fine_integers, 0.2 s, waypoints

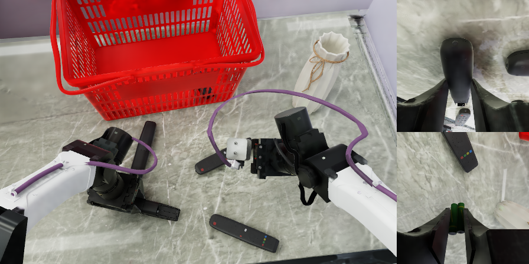R 332 -166 106, 42 35 -83, 90 -5 44, 19. L 249 146 20, -2 -7 -100, 96 -27 0, 33. Camera 14 0 870, 44 0 -90, -1 -100 0
33186,-16637,10618,20492,21217,8798,1914,24917,14618,2028,24619,18732,-892,3254

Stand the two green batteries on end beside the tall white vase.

34081,-24649,9618,18754,23980,3362,1308,25170,14787,1969,24743,19110,-161,0
